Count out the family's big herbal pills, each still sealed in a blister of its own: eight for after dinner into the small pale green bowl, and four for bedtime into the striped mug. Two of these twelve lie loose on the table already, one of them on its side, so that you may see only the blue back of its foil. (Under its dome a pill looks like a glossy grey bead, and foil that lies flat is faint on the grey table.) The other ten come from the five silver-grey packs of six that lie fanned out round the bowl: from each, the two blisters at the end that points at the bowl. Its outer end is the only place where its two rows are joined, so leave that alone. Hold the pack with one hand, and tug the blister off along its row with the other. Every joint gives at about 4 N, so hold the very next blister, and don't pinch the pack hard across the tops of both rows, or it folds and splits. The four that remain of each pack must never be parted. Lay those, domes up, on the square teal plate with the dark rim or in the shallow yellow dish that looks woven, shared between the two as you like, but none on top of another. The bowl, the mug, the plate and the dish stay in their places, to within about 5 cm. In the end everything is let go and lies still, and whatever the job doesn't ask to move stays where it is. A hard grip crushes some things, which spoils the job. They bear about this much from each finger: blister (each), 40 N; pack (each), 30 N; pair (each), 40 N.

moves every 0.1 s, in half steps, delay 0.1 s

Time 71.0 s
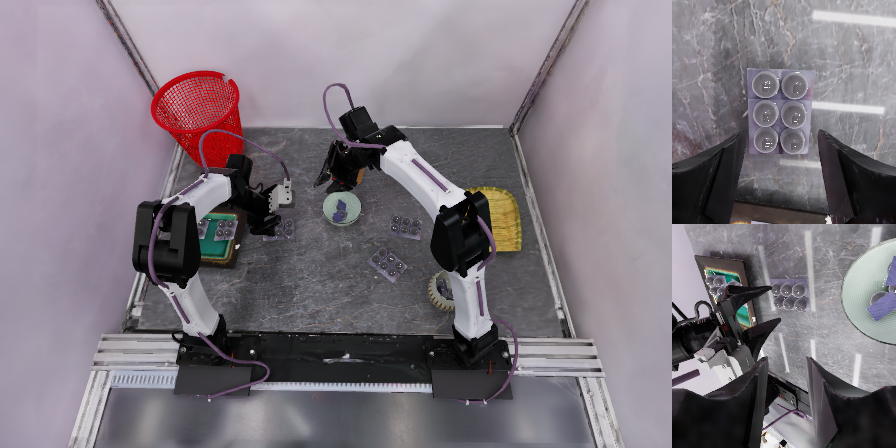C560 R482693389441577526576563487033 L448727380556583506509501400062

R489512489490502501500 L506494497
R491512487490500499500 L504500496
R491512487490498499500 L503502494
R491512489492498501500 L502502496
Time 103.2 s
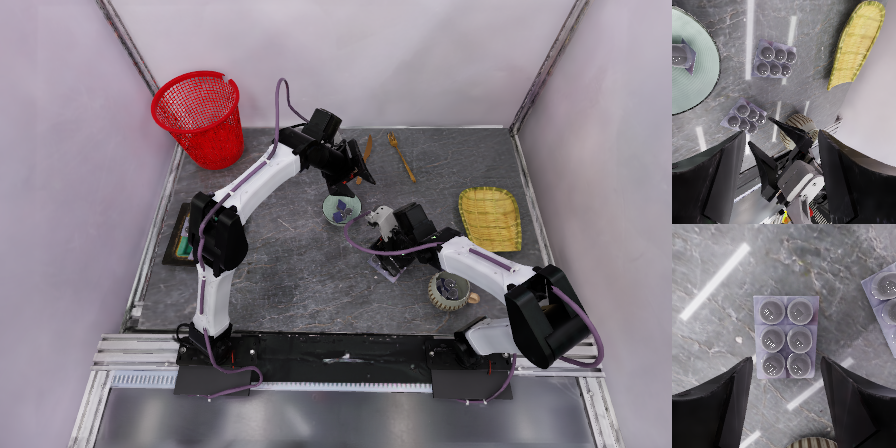C560 R526727352459583537567500574061 L509694387560578521576437515062

R485546516
R486532518505504506500
R486518519509504505500
R484502520509504507500
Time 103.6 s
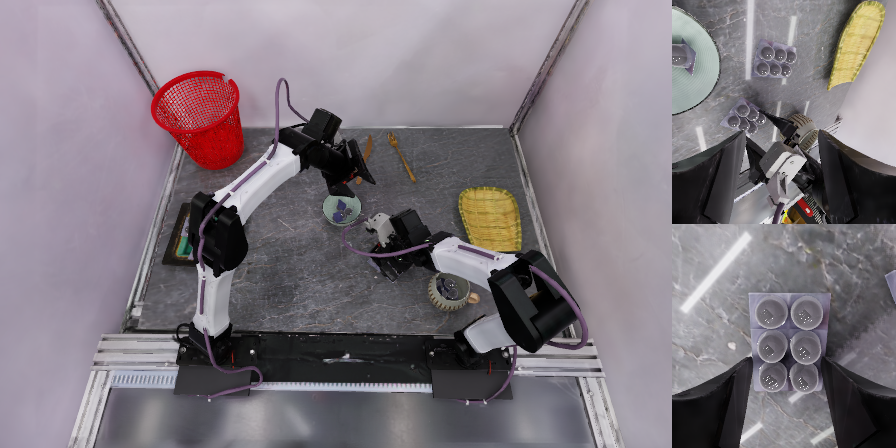C560 R526735351460585534567502574061 L509694387560578521576437515062

R486494519509504507500
R489494515507504505500
R491496511506504503500
R493496509504504504500
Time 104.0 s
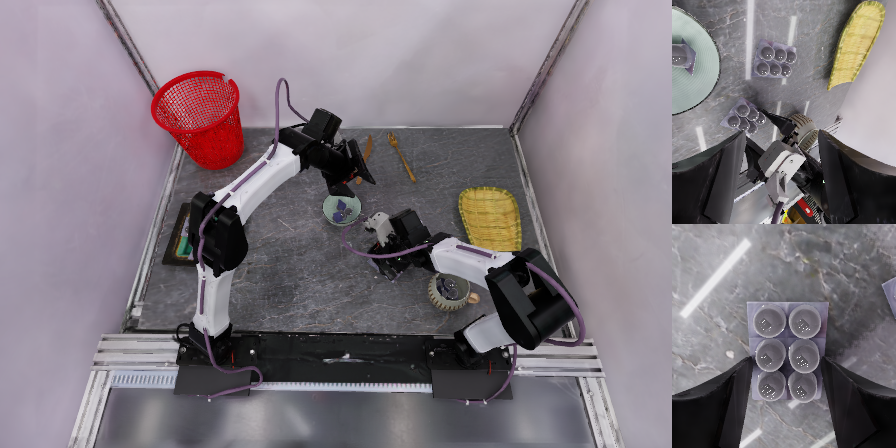C560 R525735352459584536567501574061 L509694387560578521576437515062

R493496509
R493496509
R495496507
R496498504
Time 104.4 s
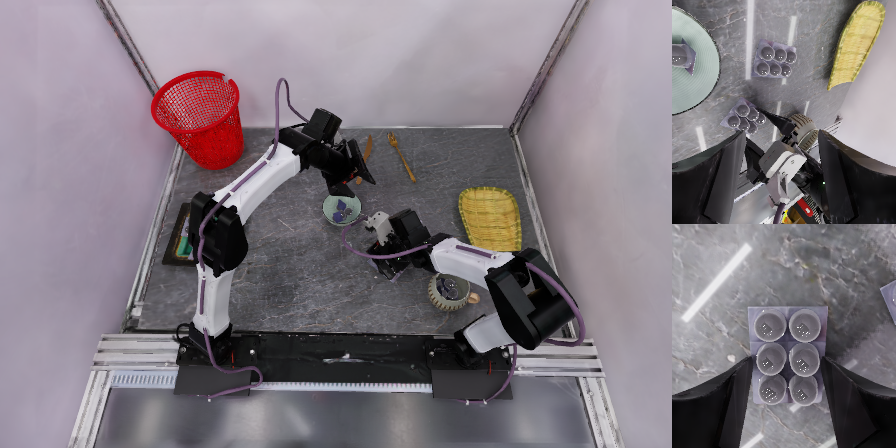C560 R525735353458583538568501573061 L509694387560578521576437515062

hold
hold
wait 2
R502500500500498498494 L500500500500500500494
R500500500500498498494 L500498500502500500494
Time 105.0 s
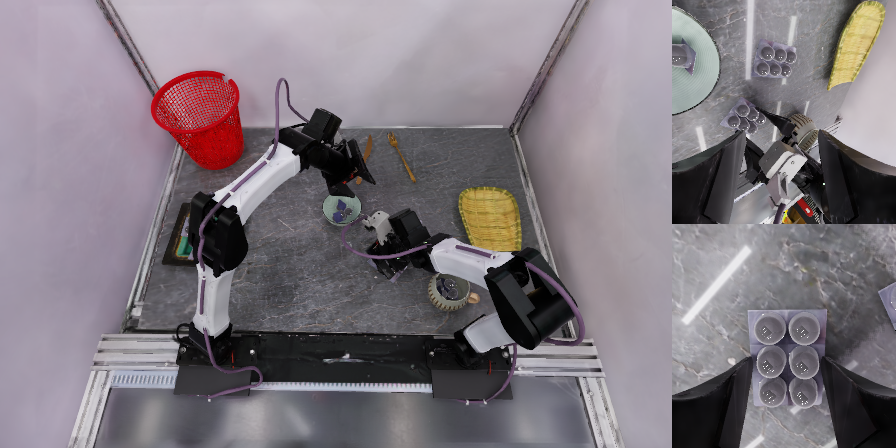C560 R524734353458582538569501573061 L509694387560578521576437515062

R500500500500498498487 L500500500502500500487
R500498500500498500487 L500500500500500500489
R500498500500498500487 L500496500502500500492
R500498500500500500487 L500494502
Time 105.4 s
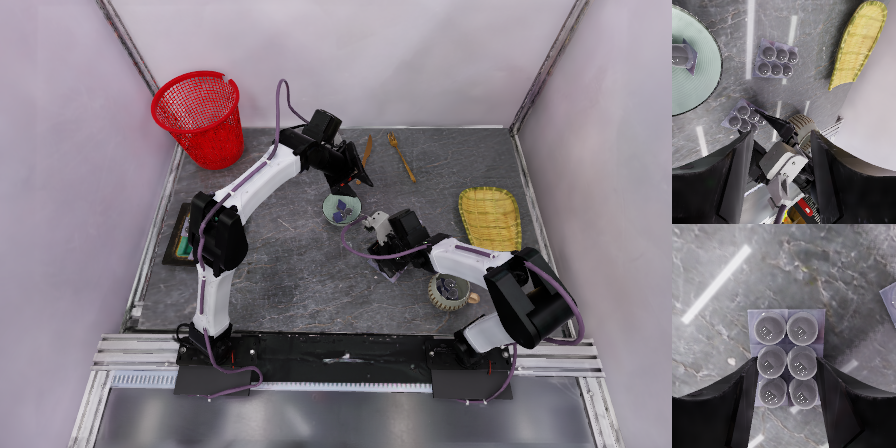C560 R524735353458582538568501573050 L509695387559578521577438515048

R500498500500500500494 L500494502
R500498500500500500494 L500494502
R500476502500500500494 L500494500
R500456502500500500504 L500494500
